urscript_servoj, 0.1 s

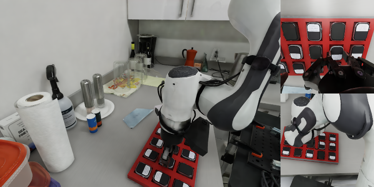R joints 28 29 10 -135 -20 162 42, 376 330 34, 0 1 -100, -24 97 1, 41. Camera 248 645 483, 56 -67 -48, -76 -65 2
servoj([0.4830, 0.5039, 0.1795, -2.3496, -0.3440, 2.8264, 0.7346])
rq_move(136)

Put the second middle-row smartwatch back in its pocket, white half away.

servoj([0.4807, 0.4934, 0.1820, -2.3554, -0.3413, 2.8220, 0.7330])
rq_move(252)
